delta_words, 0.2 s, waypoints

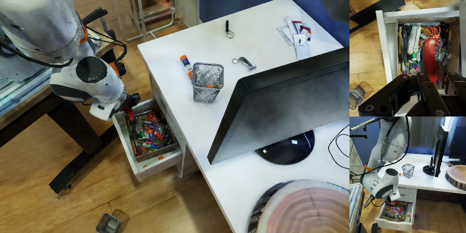R -180 752 426, 5 97 24, 93 -13 34, 20. Camera 666, 0 89 46, 100 0 0

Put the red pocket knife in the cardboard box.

R right 11 down 41 away 8 tipaway 1 ccw 1 tipright 1 close 20
